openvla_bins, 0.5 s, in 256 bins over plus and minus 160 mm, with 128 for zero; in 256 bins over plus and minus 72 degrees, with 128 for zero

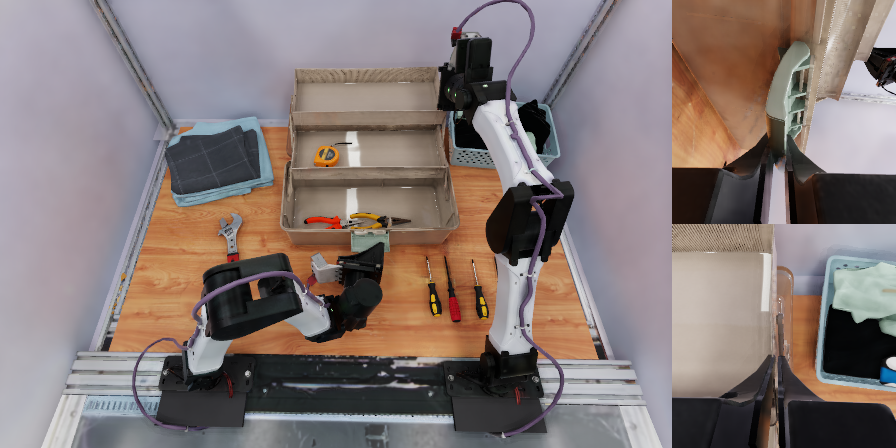R 267 -306 896, 2 -46 89, 100 0 -2, 3. L 97 54 851, 15 -77 62, 1 -63 -78, 9. Camera 854, -2 -50 -86

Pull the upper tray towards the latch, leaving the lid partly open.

130 153 92 129 128 128 0 127 127 128 128 128 128 0
